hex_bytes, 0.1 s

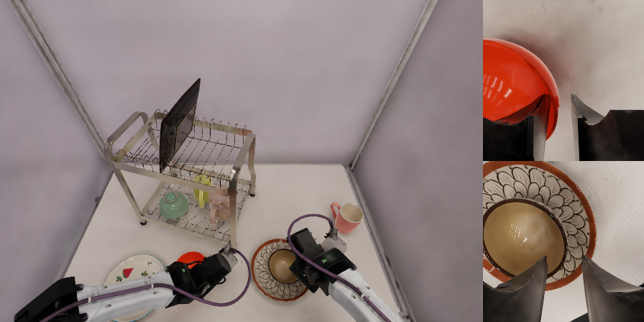R 184 769 257, 21 90 39, 71 14 -69, 33. L -130 836 258, 11 88 46, 68 27 -68, 19. Camera 877, 0 72 69, 100 0 0

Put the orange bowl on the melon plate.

7FB7FA8047F87FF7FB9E5800800800800800800DE3
